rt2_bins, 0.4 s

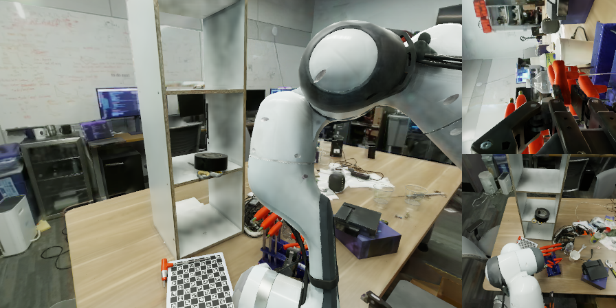R 416 -38 153, 42 -90 -4, 2 5 -100, 13. Camera 82 436 628, 78 -56 -29, -58 -81 0

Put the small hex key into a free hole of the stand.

0 128 127 120 128 128 128 255
